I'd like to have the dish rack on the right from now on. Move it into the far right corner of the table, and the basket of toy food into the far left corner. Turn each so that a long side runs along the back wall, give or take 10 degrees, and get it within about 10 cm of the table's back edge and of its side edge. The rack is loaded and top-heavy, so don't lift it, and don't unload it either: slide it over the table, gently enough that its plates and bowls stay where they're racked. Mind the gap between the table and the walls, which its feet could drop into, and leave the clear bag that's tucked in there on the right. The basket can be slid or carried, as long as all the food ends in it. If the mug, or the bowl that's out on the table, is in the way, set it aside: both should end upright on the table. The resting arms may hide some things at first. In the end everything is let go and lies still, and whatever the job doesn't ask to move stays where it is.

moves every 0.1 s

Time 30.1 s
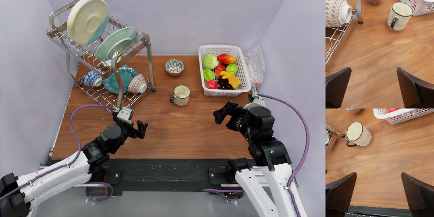C561 R567660335487549586592539492086 L474678338544527586590486458086

R494505510498500498494
R487510521495499495494
R476519541491499491484
R468522558489499488488
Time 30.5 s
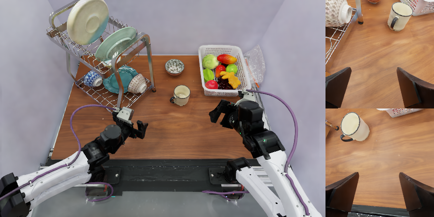C561 R562668340487560579594532492074 L474678338544527586590486458086

R466517570491501486480
R464506578495502487488
R463499581499502488480
R462498580499501488487
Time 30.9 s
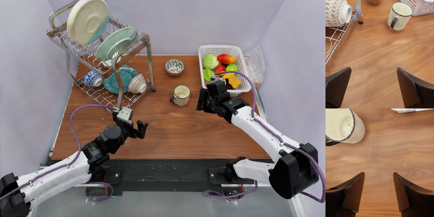C561 R552679356495576565598515490056 L474678338544527586590486458086

R465500572499501489483
R469503563497500489491
R479502546497500490490
R485500534497500491495
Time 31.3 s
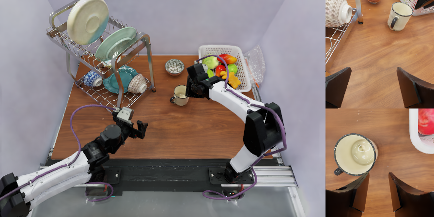C561 R541683377502579561599505490038 L474678338544527586590486458086

R494497518499500493500
R499494507500500495500
R502493501501500496500
R502491502501500497500
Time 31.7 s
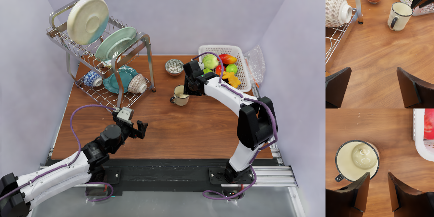C561 R539685381505581558599501490035 L474678338544527586590486458086

R501490503502500497500
R501490504502500497500
R500491504502500498500
R500494503
